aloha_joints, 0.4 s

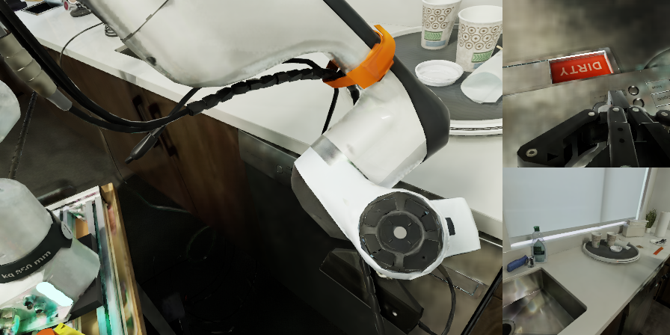R joints -40 37 11 -115 60 147 -105, 574 -234 671, 43 39 -81, -38 90 23, 0. Camera 274 -494 1207, 20 72 -67, 90 -41 -17
[-0.704, 0.639, 0.194, -2.002, 1.048, 2.570, -1.827, 0.00]

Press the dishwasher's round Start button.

[-0.690, 0.674, 0.183, -1.955, 1.022, 2.561, -1.804, 0.00]
